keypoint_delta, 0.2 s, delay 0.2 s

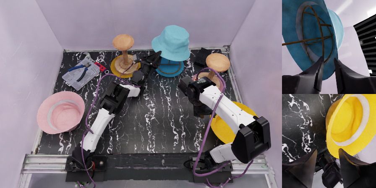R 303 803 350, 54 83 15, 84 -52 -16, 45. L 90 777 716, 43 -48 76, -46 -85 -28, 20. Camera 958, -2 86 50, 100 2 0

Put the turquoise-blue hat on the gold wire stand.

R500500500503498499496503500 L490474494516525512509539507
